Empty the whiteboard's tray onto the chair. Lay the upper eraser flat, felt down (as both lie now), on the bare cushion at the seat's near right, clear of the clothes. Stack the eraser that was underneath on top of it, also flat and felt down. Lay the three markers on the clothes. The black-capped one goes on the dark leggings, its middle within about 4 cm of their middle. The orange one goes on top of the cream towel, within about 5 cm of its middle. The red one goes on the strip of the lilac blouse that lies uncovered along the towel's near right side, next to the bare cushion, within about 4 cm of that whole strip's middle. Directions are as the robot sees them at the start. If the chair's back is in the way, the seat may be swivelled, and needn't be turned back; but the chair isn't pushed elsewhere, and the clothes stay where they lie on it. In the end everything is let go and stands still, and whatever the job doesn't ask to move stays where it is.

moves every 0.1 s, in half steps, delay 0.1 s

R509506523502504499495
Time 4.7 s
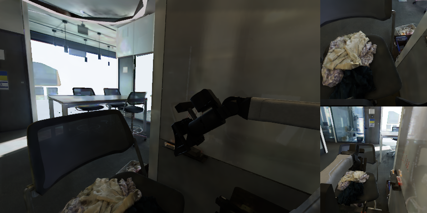C509 R520556369443565550565500576075

R515510548503506501495
R525518568503510498500
R528532573501510494500
R523544574498508494500
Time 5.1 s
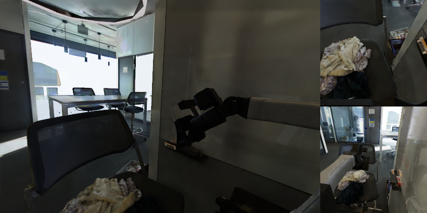C509 R523554378444561557570498571069

R523548574497506492500
R525550572497506492500
R527552571497506492500
R527550571495506493500
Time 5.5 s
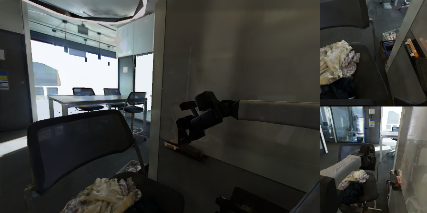C509 R526557389448559561574496567069

R527550571495506493500
R526548574495508493500
R525540575499508496500
R524534578501508497500
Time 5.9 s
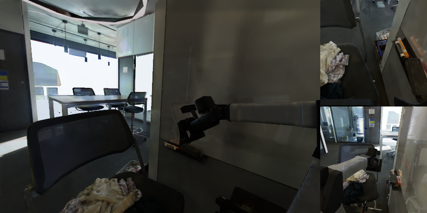C509 R531562401452559565578495562069

R527534579501508497500
R527538579499508496500
R529540577498508497500
R531544573498506497500
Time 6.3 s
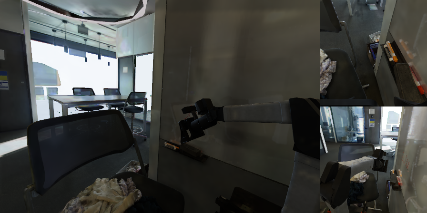C509 R535564414456557569582493557069

R534546571498506497500
R524540546
R526542538
R524542535
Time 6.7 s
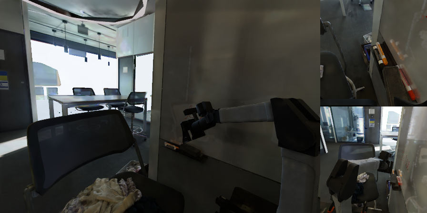C509 R540568424460557572584492553069

R529544539
R522542529493498497500
R517540522494498499500
R514534520
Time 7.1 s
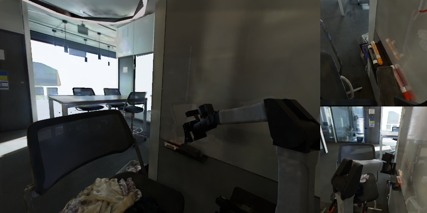C509 R544571428460557572584492553069

R515536519
R518542516493498497500
R517544515493498497500
R515542514493498497500
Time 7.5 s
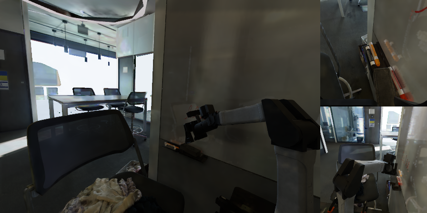C509 R546572431460555573584492553069

R515542514493498497500
R512540511492498498500
R511536509492500498500
R507532507493500497500
